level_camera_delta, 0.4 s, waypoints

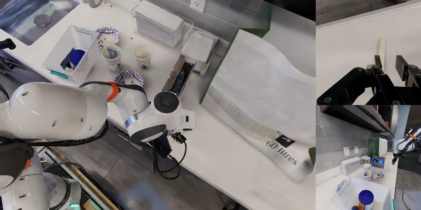R 62 903 323, 11 99 7, -66 2 75, 30. Camera 974, 0 89 45, 100 0 0

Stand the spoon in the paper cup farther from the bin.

R508501509502497501501
